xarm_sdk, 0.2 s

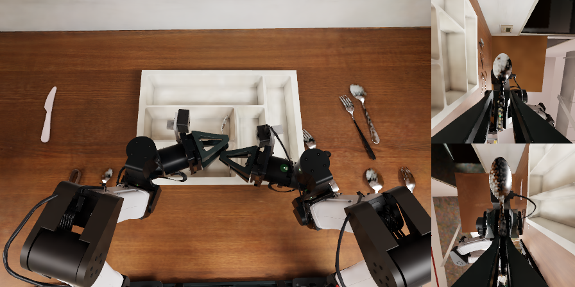R 281 2 170, 29 96 -1, -1 -1 -100, 10. L 315 5 171, 32 -95 -1, 2 -1 100, 29. Camera 30 35 886, 37 -2 -93, -2 -100 1
right.set_servo_cartesian([281.5, 1.6, 169.9, -90.7, 0.6, -16.7])
right.set_gripper_position(90)
left.set_servo_cartesian([315.5, 5.1, 170.7, 90.8, 0.8, 18.5])
left.set_gripper_position(264)

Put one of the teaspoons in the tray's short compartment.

right.set_servo_cartesian([280.7, -11.0, 172.7, -91.5, 0.0, -18.2])
right.set_gripper_position(0)
left.set_servo_cartesian([313.9, 18.7, 172.3, 90.7, 0.4, 18.4])
left.set_gripper_position(275)
